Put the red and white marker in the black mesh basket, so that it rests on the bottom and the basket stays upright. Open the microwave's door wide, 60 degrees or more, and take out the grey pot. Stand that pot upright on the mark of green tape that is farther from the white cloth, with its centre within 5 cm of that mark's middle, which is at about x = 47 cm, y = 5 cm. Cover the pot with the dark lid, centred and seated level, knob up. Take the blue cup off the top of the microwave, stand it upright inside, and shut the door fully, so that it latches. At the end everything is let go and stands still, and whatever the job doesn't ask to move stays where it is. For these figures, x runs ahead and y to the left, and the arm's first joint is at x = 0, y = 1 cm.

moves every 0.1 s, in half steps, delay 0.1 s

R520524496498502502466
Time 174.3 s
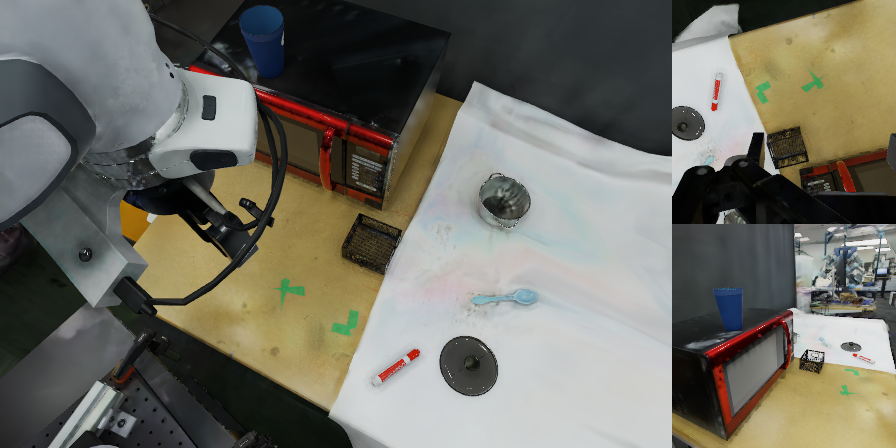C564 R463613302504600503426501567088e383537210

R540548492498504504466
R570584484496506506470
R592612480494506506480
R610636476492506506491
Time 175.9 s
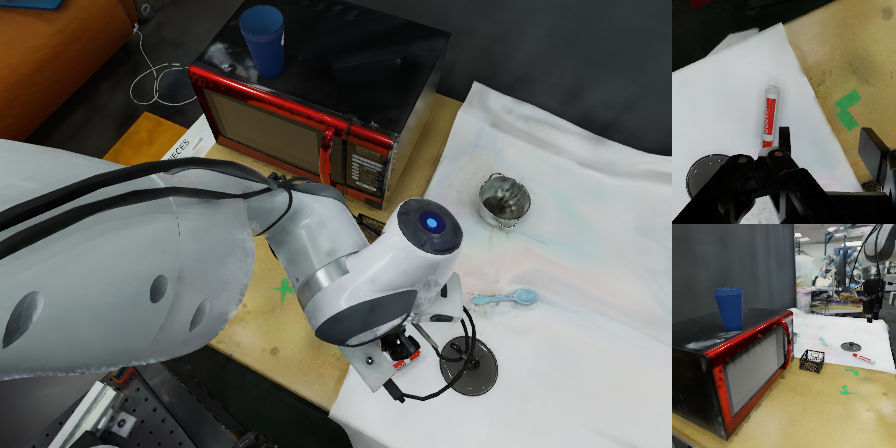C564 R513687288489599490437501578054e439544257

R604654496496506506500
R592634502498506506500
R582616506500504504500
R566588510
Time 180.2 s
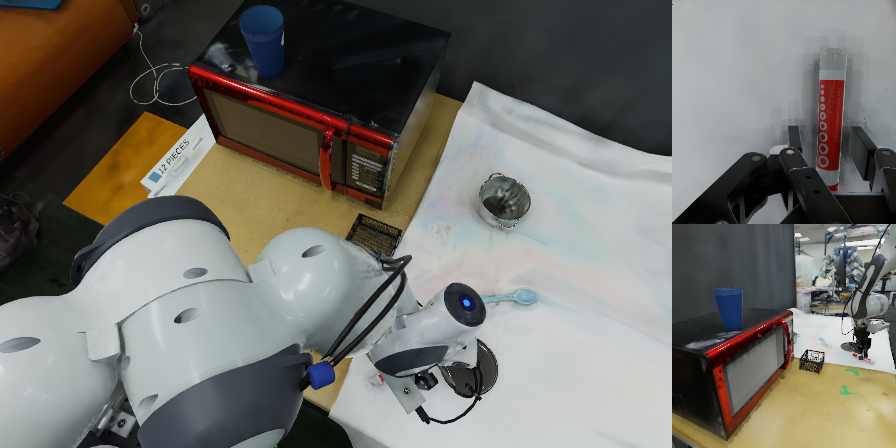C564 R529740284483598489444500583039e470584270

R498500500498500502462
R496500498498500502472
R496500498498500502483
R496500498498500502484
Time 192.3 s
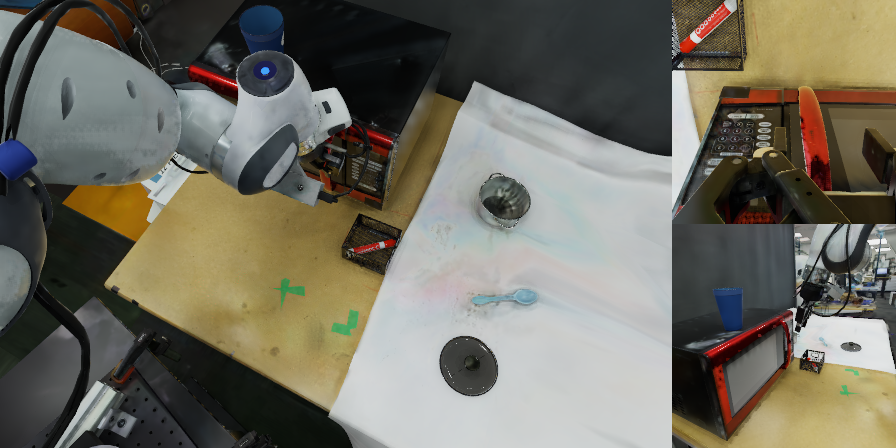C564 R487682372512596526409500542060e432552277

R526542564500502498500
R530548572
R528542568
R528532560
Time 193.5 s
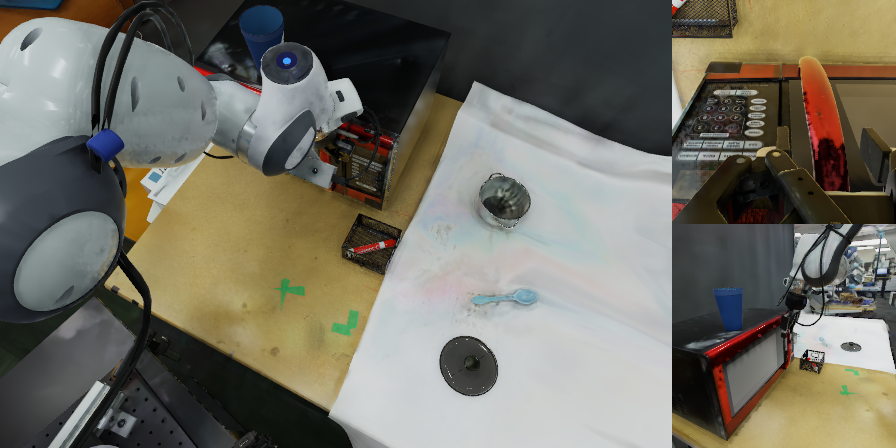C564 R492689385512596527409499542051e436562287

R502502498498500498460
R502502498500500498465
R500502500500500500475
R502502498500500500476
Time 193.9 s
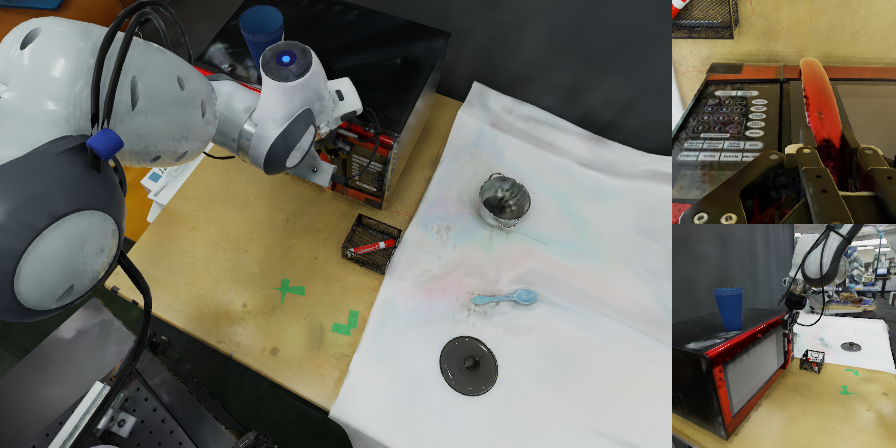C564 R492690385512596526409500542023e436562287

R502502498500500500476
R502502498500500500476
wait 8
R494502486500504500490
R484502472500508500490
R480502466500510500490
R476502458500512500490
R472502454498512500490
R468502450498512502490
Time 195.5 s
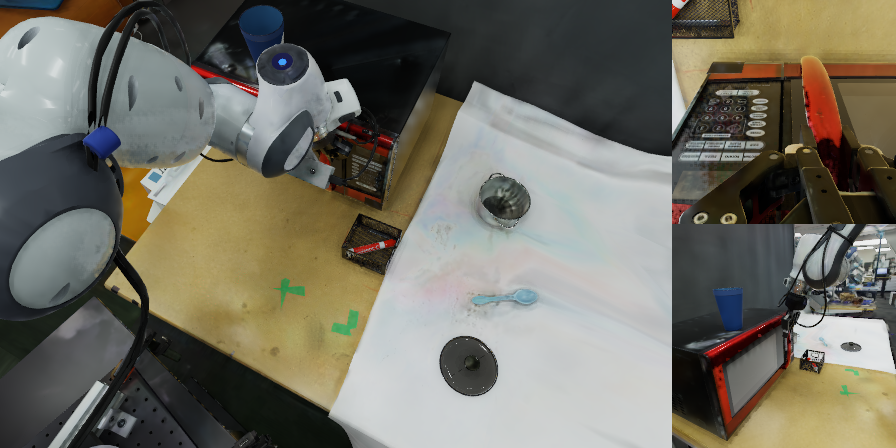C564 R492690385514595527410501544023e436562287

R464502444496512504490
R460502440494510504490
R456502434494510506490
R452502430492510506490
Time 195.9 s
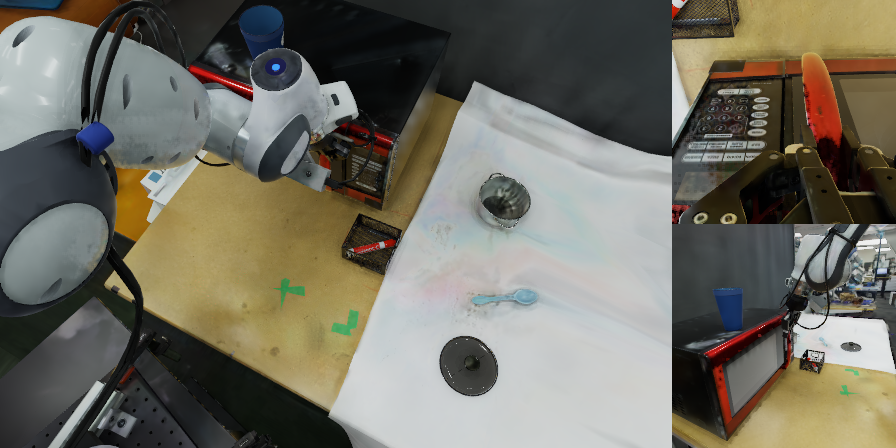C564 R492689385516594529412501547023e435562287

R448502426492510508490
R446502420490512508490
R440504416490512508490
R438504412488512510490
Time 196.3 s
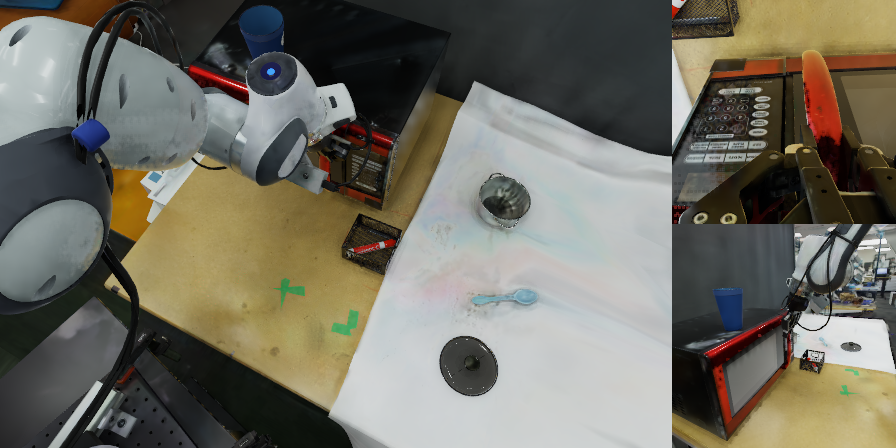C564 R492689385518594530413501549023e434561287

R434504408488512510490
R432504406486510510490
R434504414488510510490
R442502428492508506490
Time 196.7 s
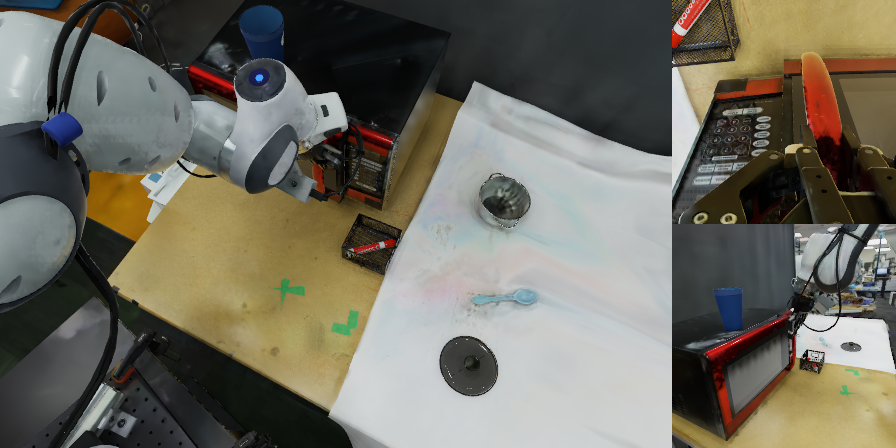C564 R488690379518594528415500553023e431558286

R434502424494516504490
R422502414494522504490
R424502420496522502490
R414502418498526502490
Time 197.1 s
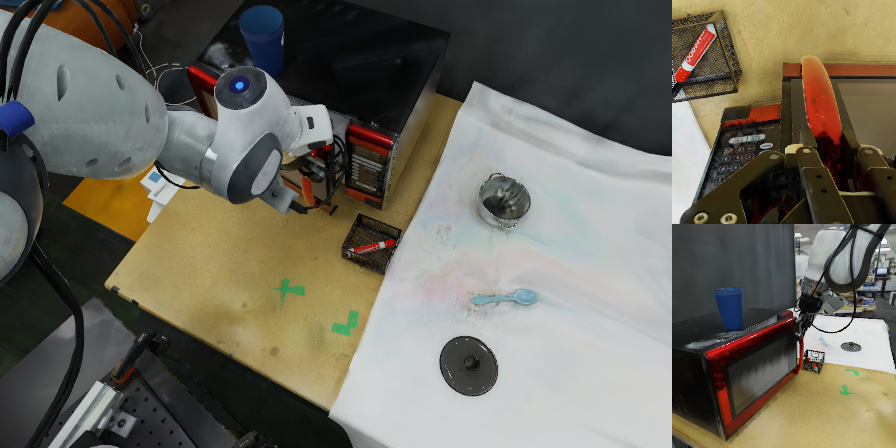C564 R482690372519595524420500560023e426554284

R408502418498528502490
R400502416498530502490
R394502420498532502490
R390502424500532502490
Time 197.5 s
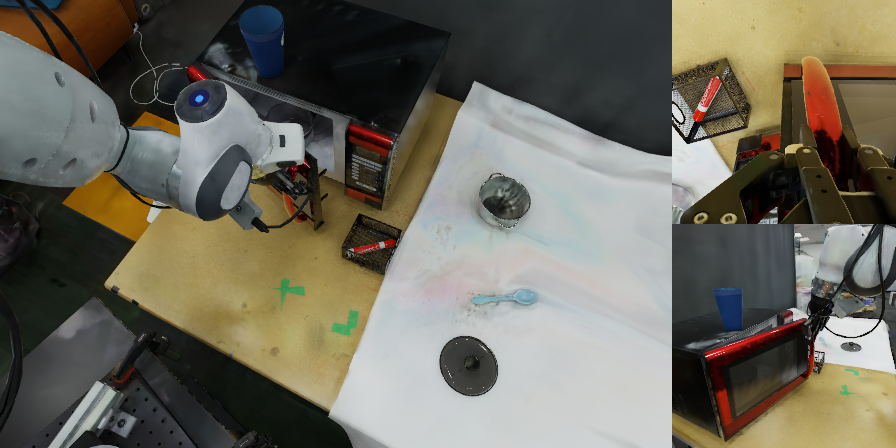C564 R472690363522595520430501571023e416550282

R388502428500530502490
R386502434500530502490
R384502440500530502490
R384502446500528502490
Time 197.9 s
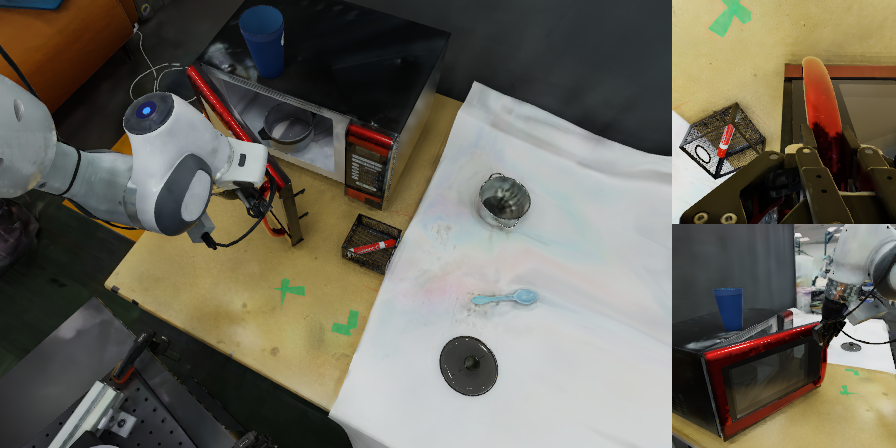C564 R460690355525595516444501583023e405547279

R382502452500528502490
R380502458500526504490
R378502460500526504490
R376502468500524504490
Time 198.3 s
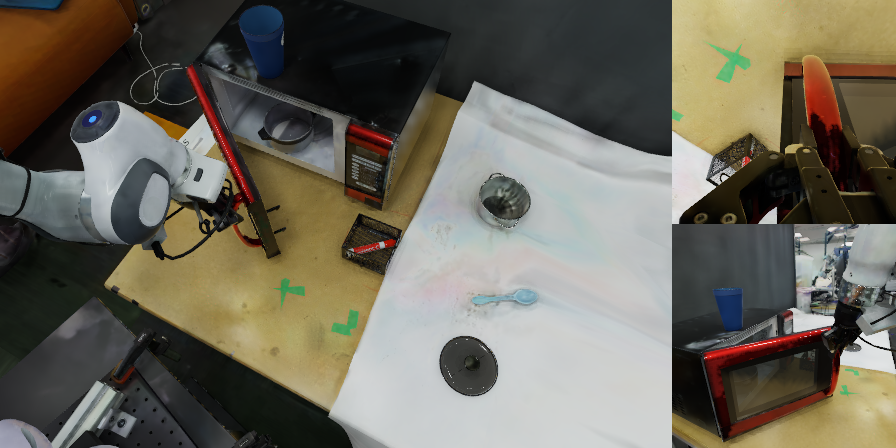C564 R446690349529595512458501591023e393545276

R374502472500524504490
R374502476498522504490
R372502484498522504490
R372502490498522504490
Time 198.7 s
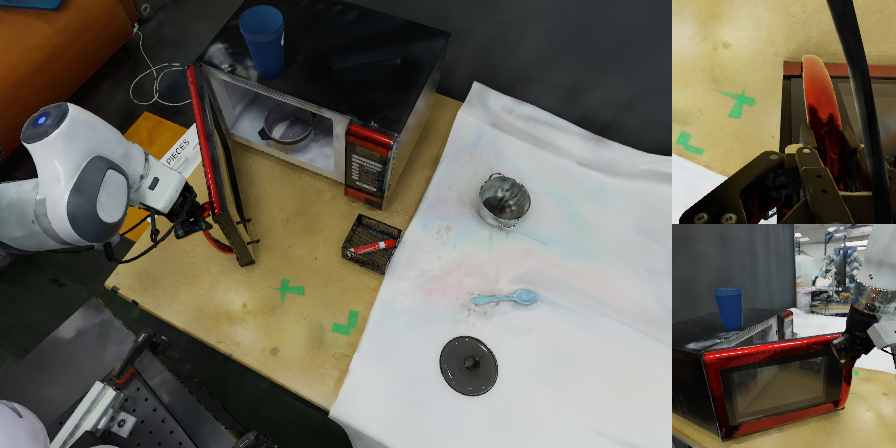C564 R432691346530595508473500596023e384544271

R376502494498520504490
R378502500498522504490
R380502506498522504490
R382502510498522502490
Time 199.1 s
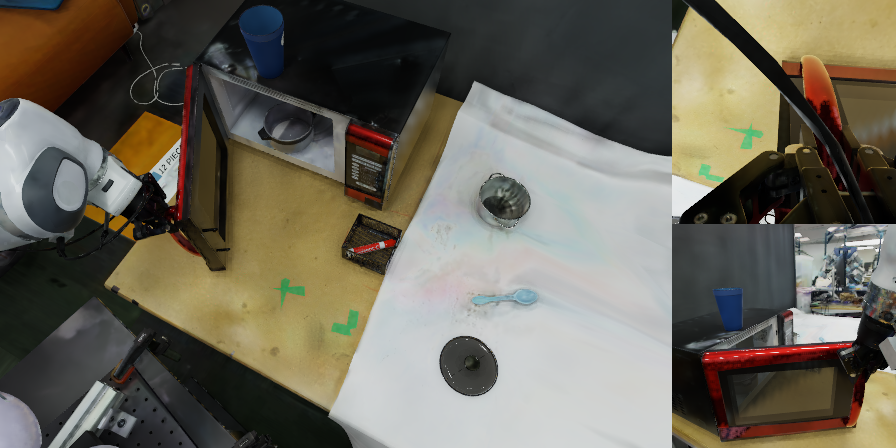C564 R416691345530595505486500599023e377544267

R382502516498522502490
R382502520498522504490
R386502522498520504490
R412502520498514504490
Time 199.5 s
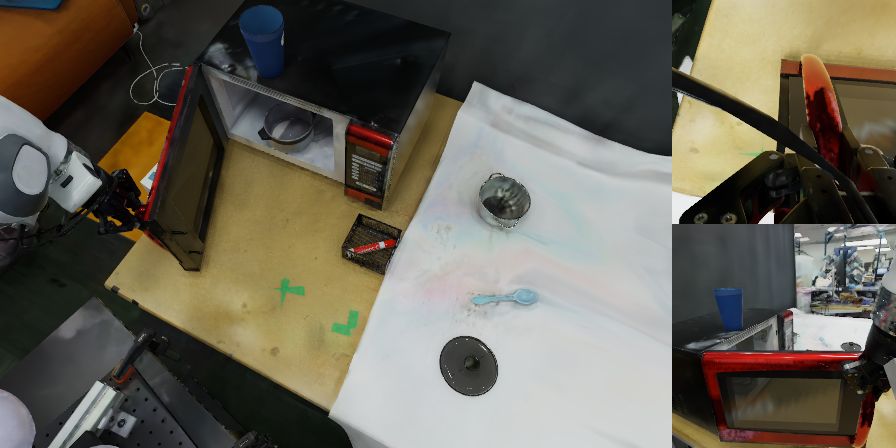C564 R402691347531595501501499600023e371546266

R420502520498510504490
R428502520498508506490
R432502520498508506490
R436502520498506506490
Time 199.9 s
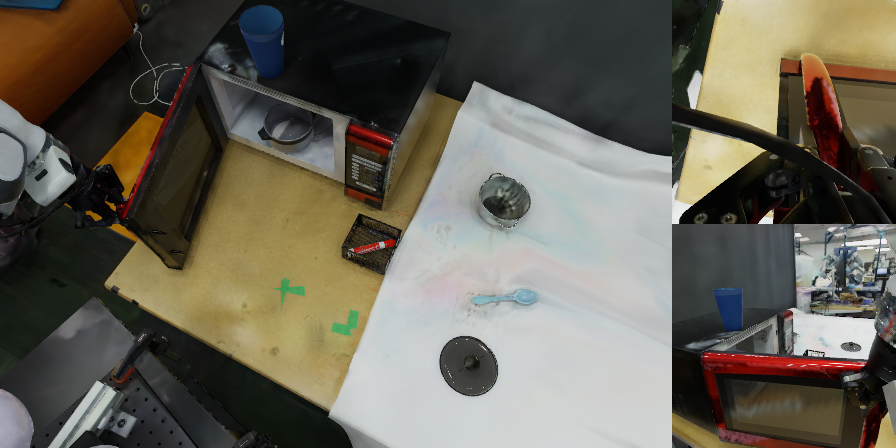C564 R394691349532595498510499600023e367548266

R442502518498504506490
R452502514
R456502514498498506490
R458502514498498506490
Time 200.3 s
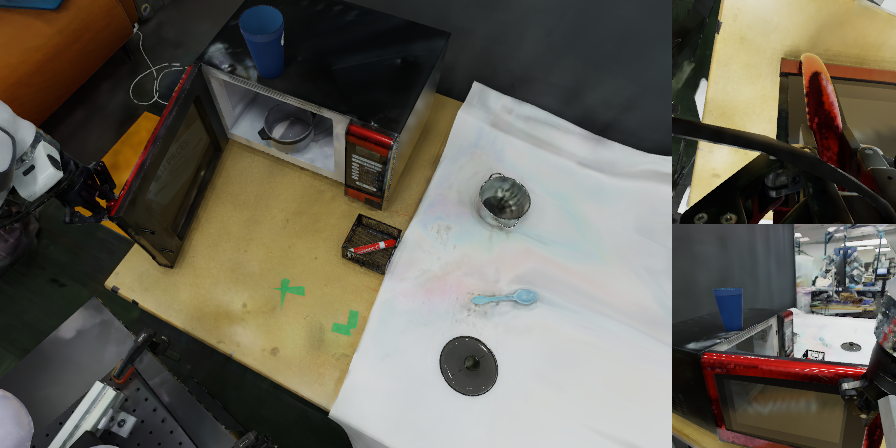C564 R390691351532595496514499599023e365550266

R456502514498500506490
R454502516498500506490
R454502516498500506490
R460502514498498506490
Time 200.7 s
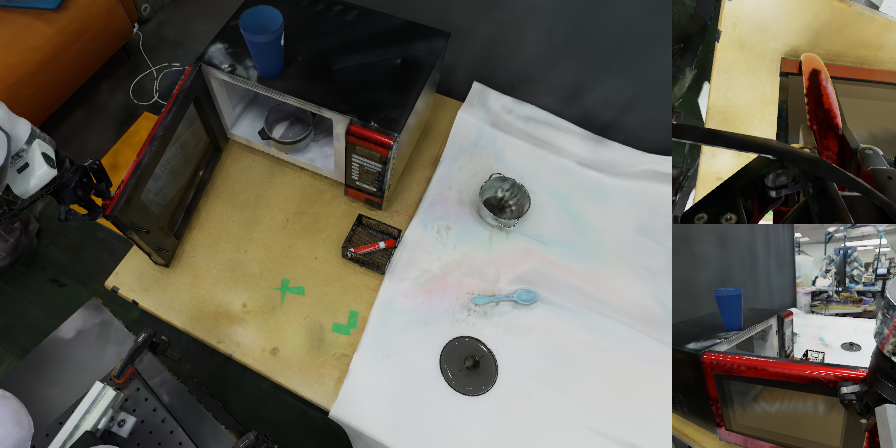C564 R387691352532595495517499599023e364551266

R466502512498496506490
R470502508498494506490
R474502508498494506490
R474502508498494506490
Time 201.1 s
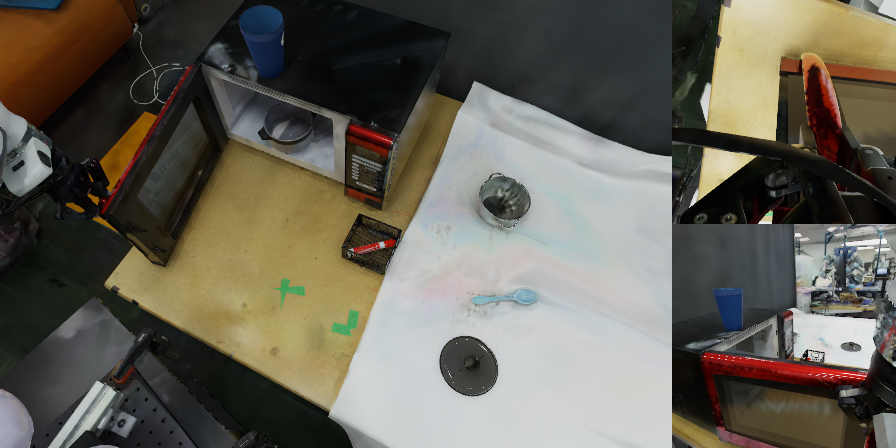C564 R386691352532595495518499598023e363551267

R474502508498494506490
R474502508498494506490
R474502508498494506490
R474502508498494506536
R474502508498494508536
R476502508498494508536
R478504502498496508527
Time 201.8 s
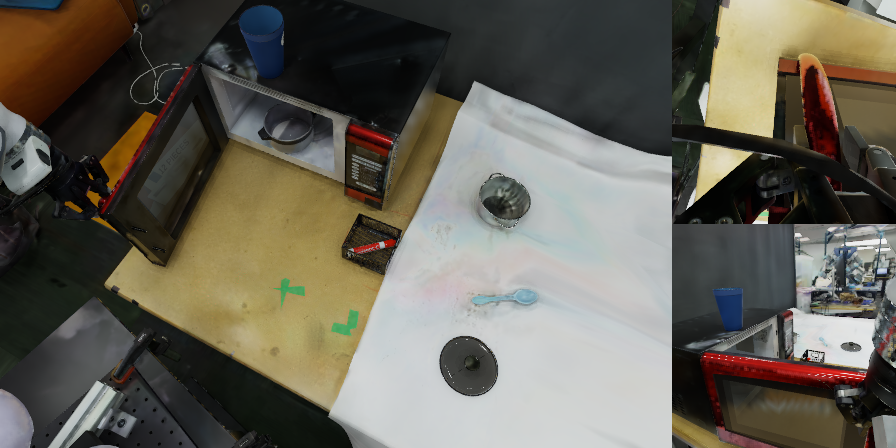C564 R385691353532595495517499599038e363552267

R482504496498498506517
R488504494498500504507
R494502494
R498500494
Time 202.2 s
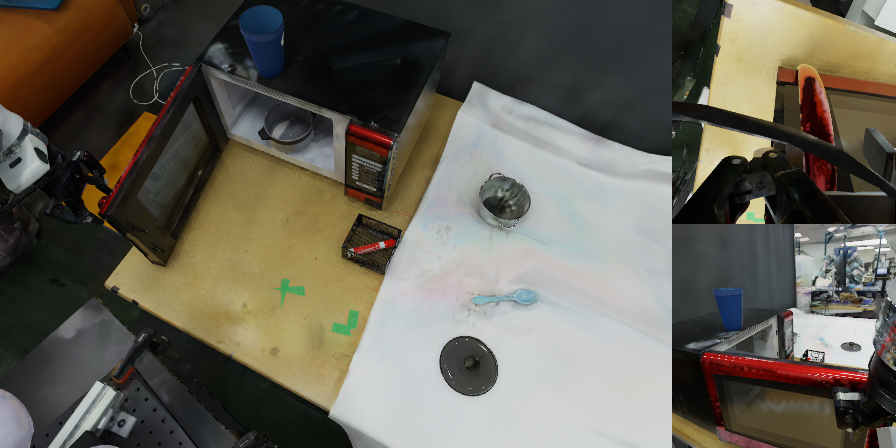C564 R383691354530595496515500599060e362552267

R500500496
hold
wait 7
R492478502502500514500
R484458506504500526500
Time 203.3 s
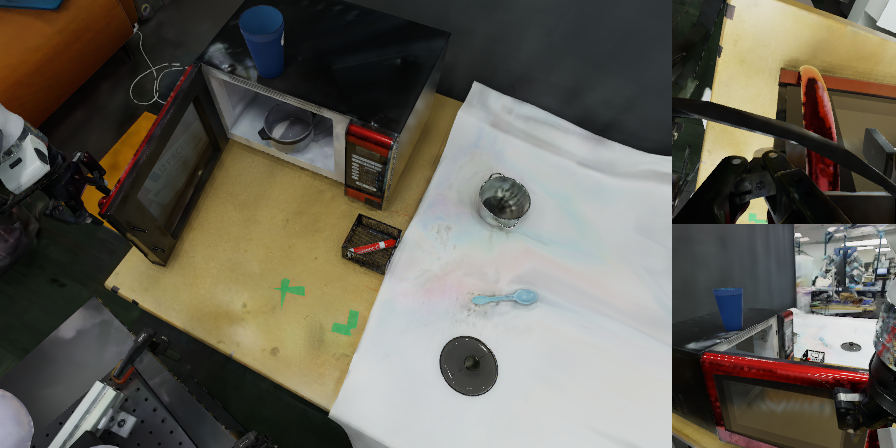C564 R383692353530595495516500599060e363551267

R478414506506496546500
R472374502508490560500
R492342484506480556500
R514322464504470546500
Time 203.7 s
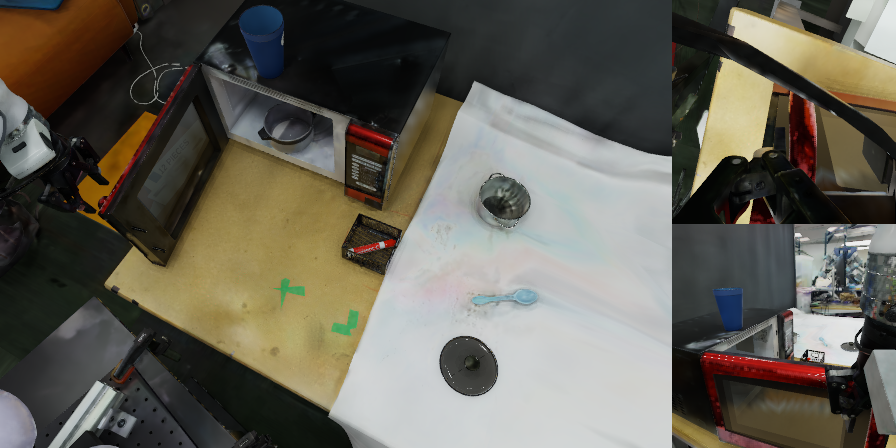C564 R381682357514599498513500599060e373545265

R562354476500472522479
R600394496500478504479
R632444526500486486484
R650480552500492472494
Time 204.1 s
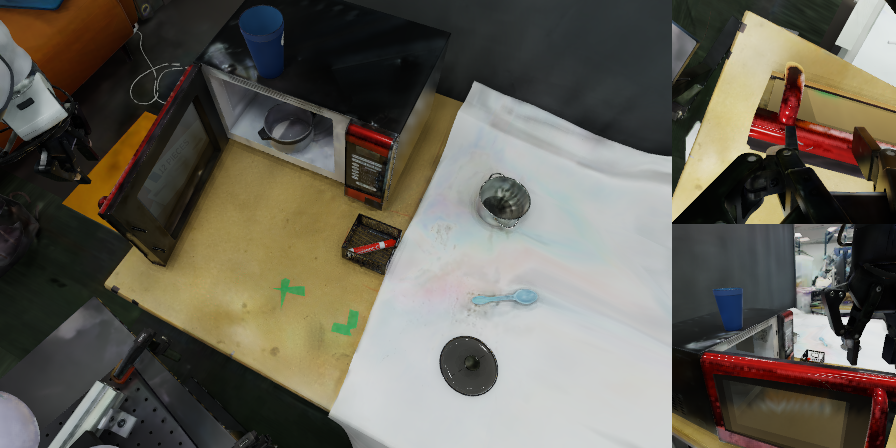C564 R391660357502600500502500600042e396535256

R658506572502492464500
R662522586504490460500
R666540596508486458500
R666554602512484460500
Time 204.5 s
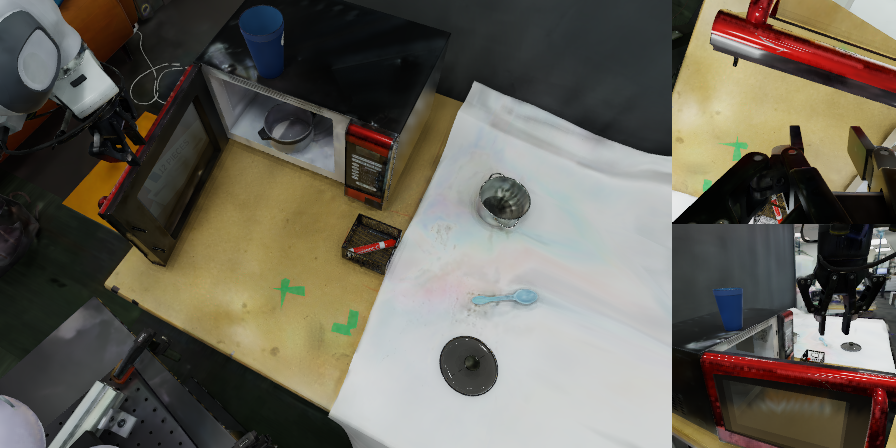C564 R413659365512599502499498600039e395537260

R658572602514480466500
R652586600516476472500
R642600598520470476500
R636610594522468480500
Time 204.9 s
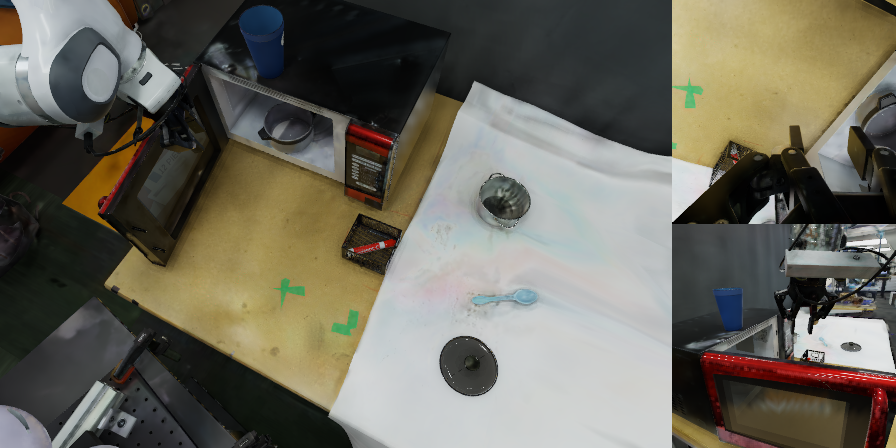C564 R436667378525596512489491599039e390545274

R626620592522464484500
R618628590524464488500
R602624592520468490500
R590618592518474492500
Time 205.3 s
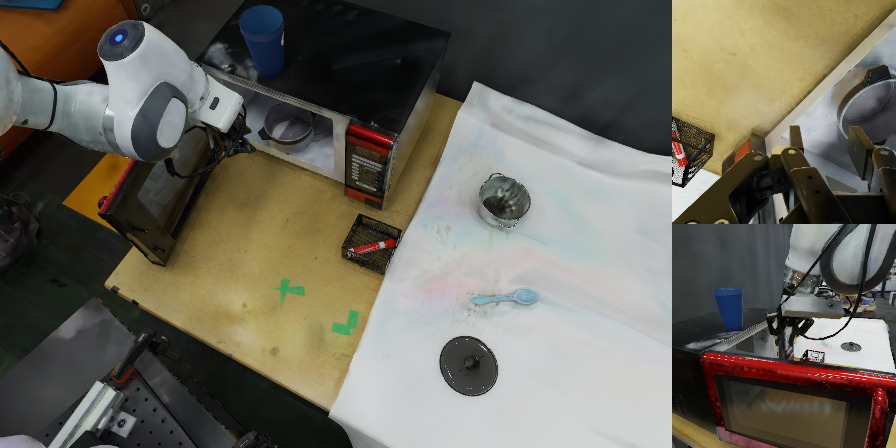C564 R454684389528592527472481594039e397557290

R568600588512480494500
R550588586510486496500
R532568576508490498500
R522554566506494498500
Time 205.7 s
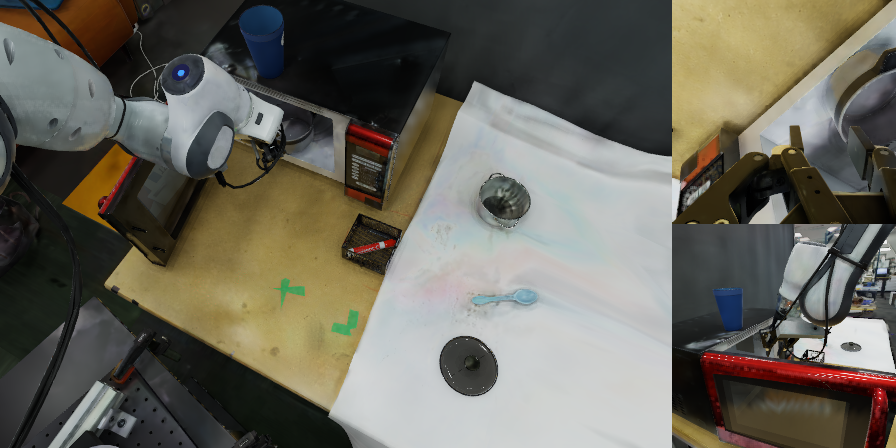C564 R466698399526591533463477590039e409569300

R512538548506496496500
R504524530504496496500
R498516518
R498512512
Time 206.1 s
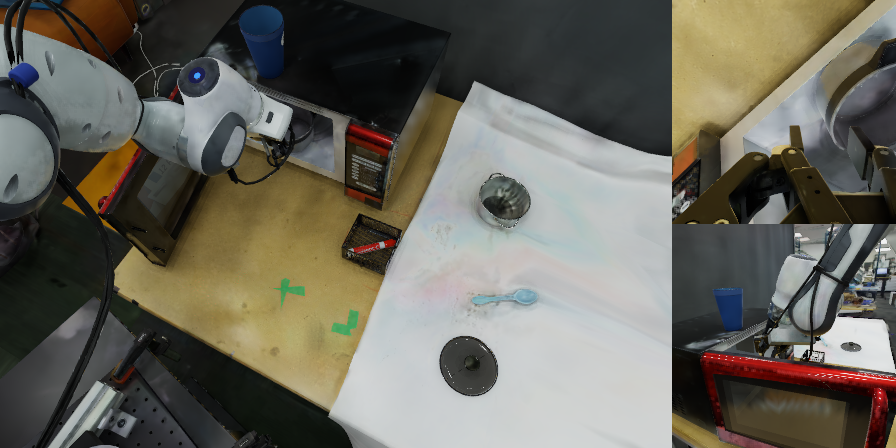C564 R468702404526590535462476589039e412575304

R498510508
R498510506
R498510504
R500508504
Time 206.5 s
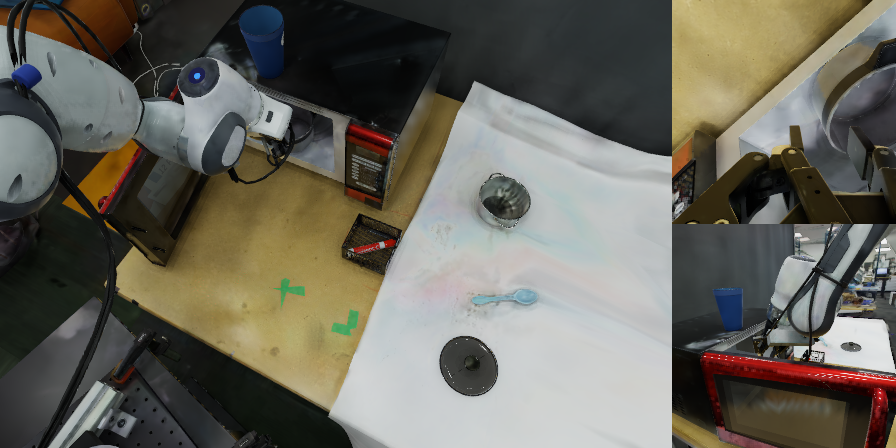C564 R468703405526590536461476589039e412576304

R500504502
hold
hold
hold
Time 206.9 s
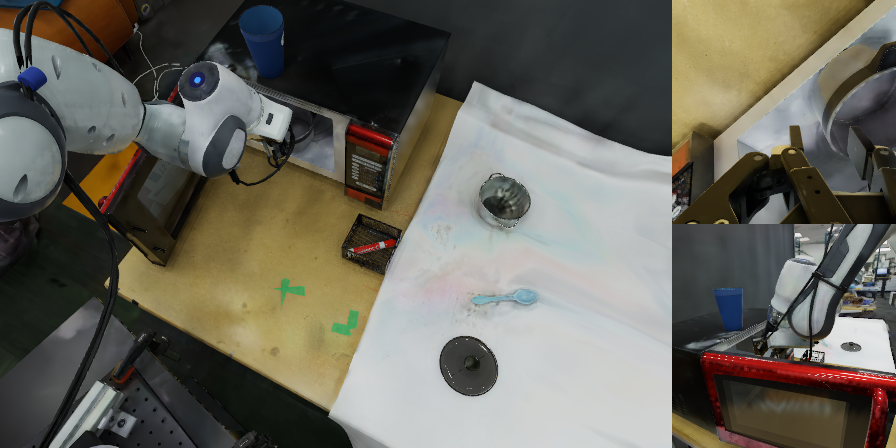C564 R468704406526589537461475589039e412578305

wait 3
R508514512
R520528526
R532550542
R542570552
R542578550
R536578546
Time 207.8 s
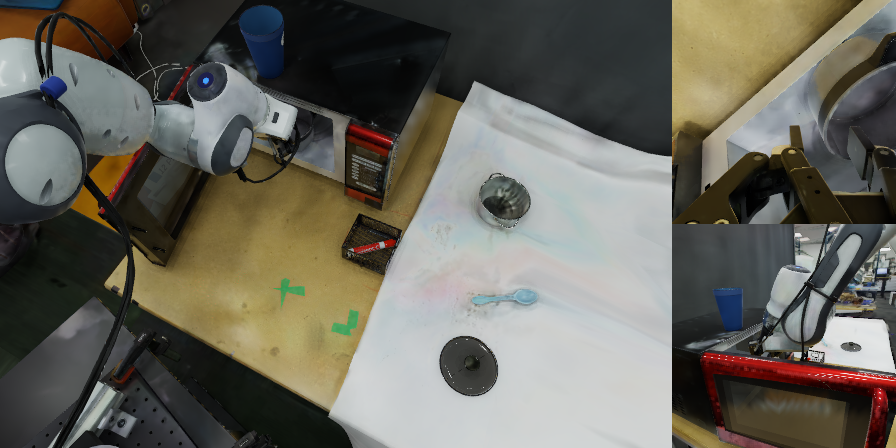C564 R471709410527589537460475588039e414584307

R528566538
R520554530
R512534522
R508520514
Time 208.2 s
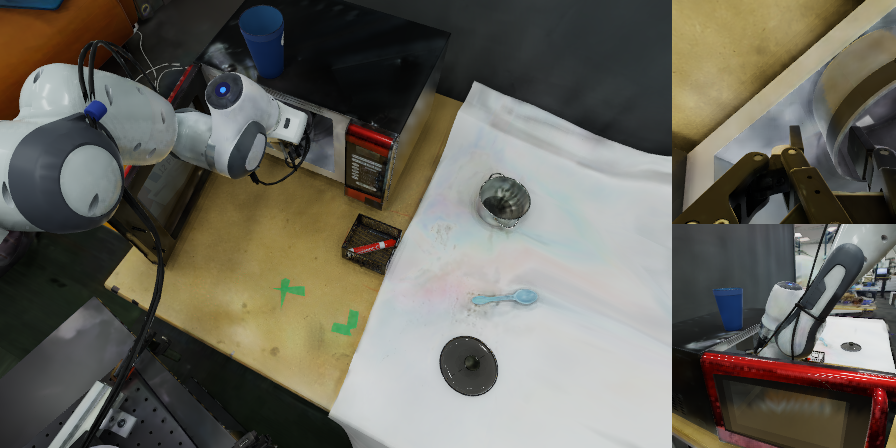C564 R475718415528589537460476588039e417595310

R504510510
R504504504498502504500
R504502502
R502502498
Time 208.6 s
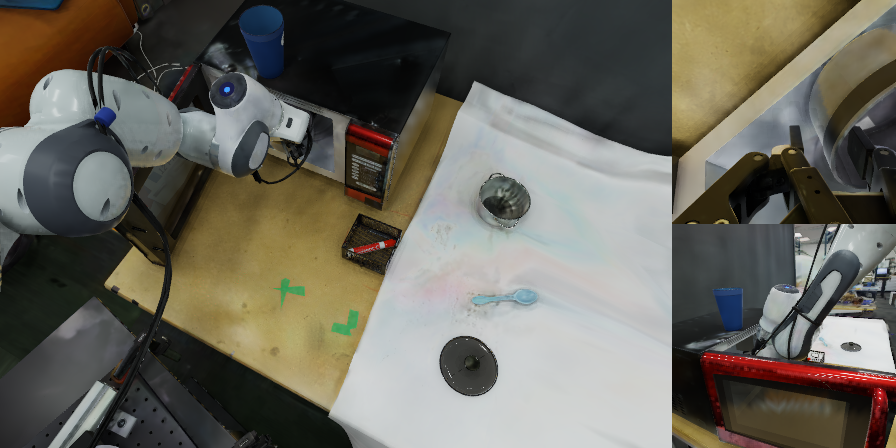C564 R475719416527589537460475588039e418597310

R500504498
R498504498
R498502498
hold
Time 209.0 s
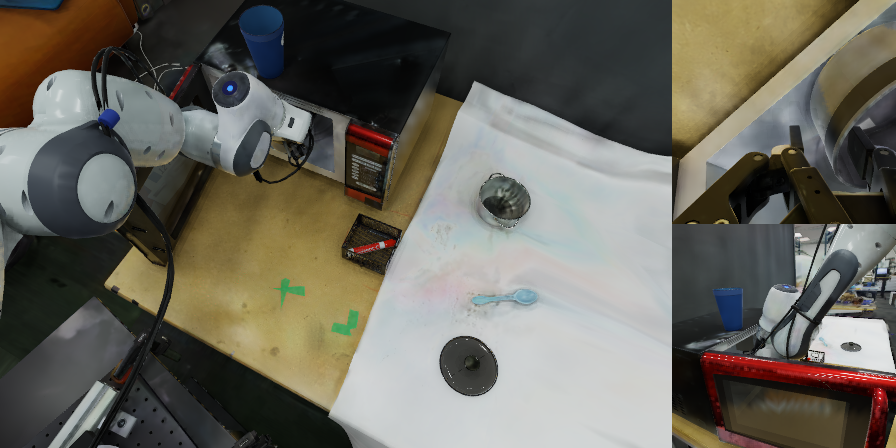C564 R476719416526589537461475588039e418598310

hold
hold
R500498498500500500460
R500498498500500500460
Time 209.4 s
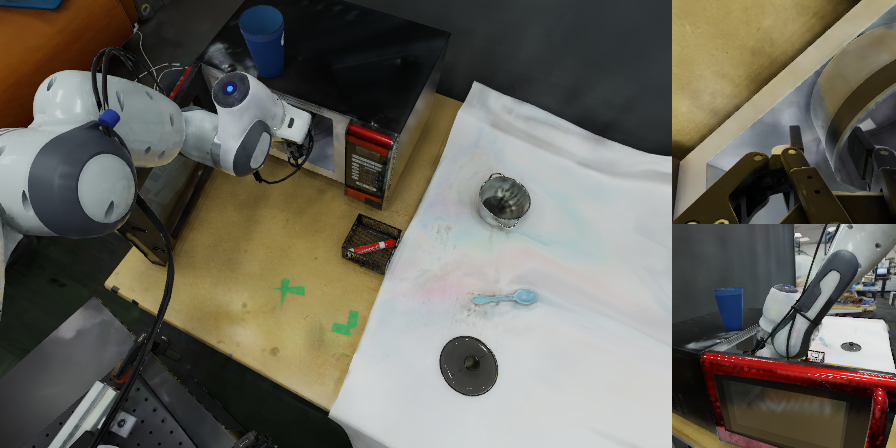C564 R476720416526589537461475589037e418598310

R500498498500500500464
R500498498500500500475
R500498498500500500485
R500498498500500500493
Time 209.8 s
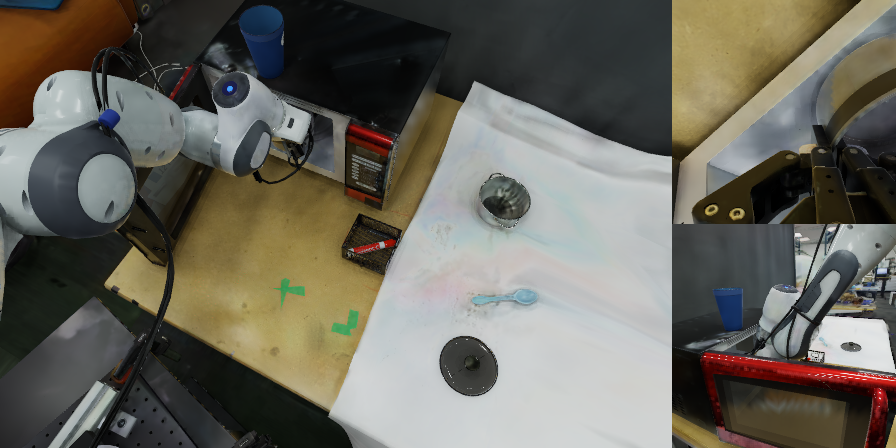C564 R475720416526589536461475589006e418598310

R500498498500500500493
R500498498500500500493
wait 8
R492482480
R482464462
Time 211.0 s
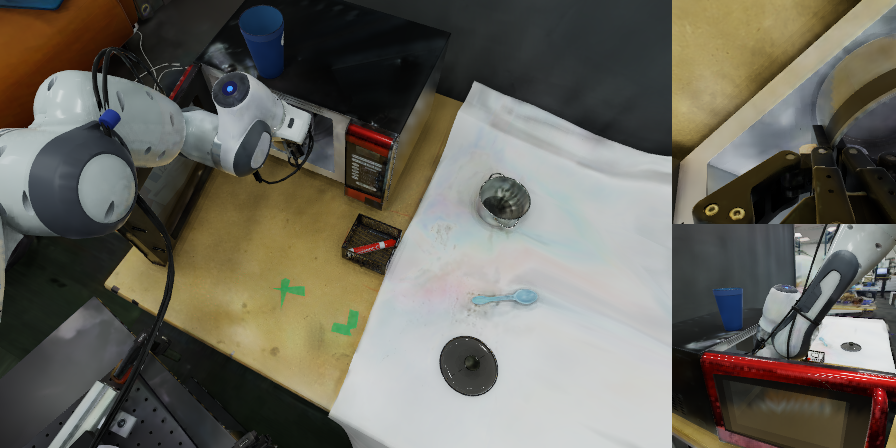C564 R476720416526589536461475589006e418597310

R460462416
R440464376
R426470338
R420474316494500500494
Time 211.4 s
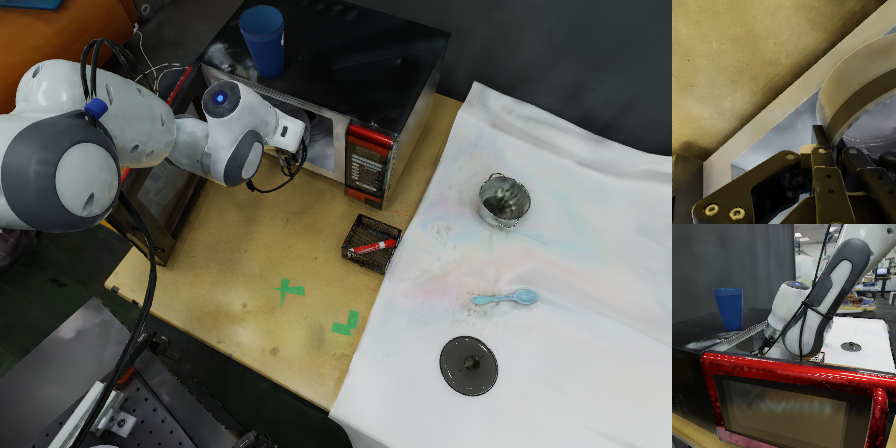C564 R472717408526589538462474589006e417589308

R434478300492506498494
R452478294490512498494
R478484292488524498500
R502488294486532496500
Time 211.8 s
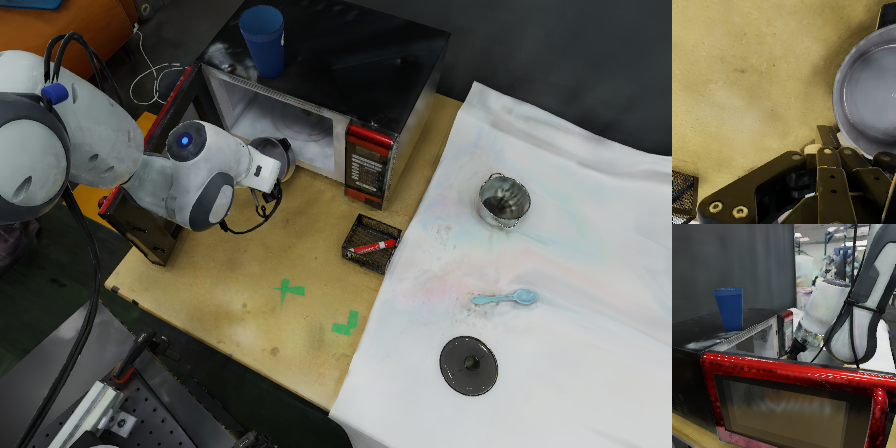C564 R462717382527590534464477590000e413575303

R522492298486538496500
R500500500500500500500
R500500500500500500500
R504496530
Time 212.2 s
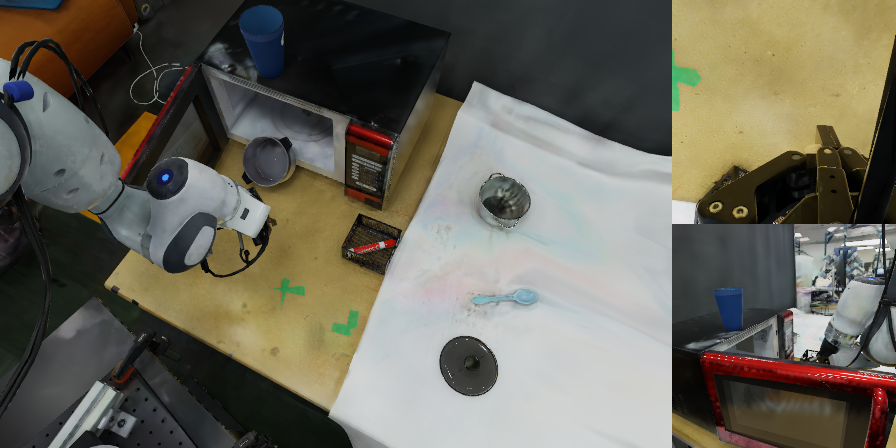C564 R460718361530592526473482595000e409569300

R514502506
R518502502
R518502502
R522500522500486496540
